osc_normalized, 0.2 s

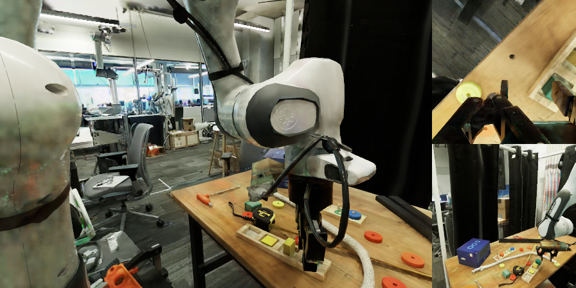R 386 -145 62, 0 0 -100, 80 60 0, 49. Camera 34 -300 355, 64 74 -21, 75 -66 -3

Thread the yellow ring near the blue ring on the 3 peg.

[-0.064, -0.143, -0.004, 0.004, -0.006, 0.204, -0.18]
